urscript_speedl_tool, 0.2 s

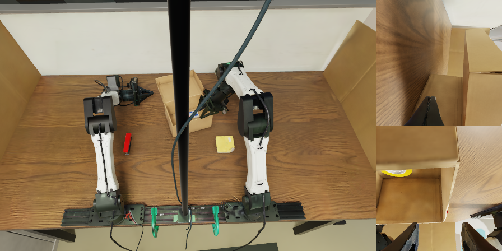R 60 780 583, -61 76 -22, 33 -1 -94, 36. L -181 848 758, 94 18 31, 17 -98 6, 0. Camera 907, 1 83 55, 100 -1 0

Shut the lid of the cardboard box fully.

speedl(in_tool([0.000, 0.000, 0.000, 0.00, 0.00, 0.00]), a=5) # right
rq_move(153) # right
speedl(in_tool([0.000, 0.004, 0.002, -0.01, 0.01, 0.03]), a=5) # left
rq_move(255) # left
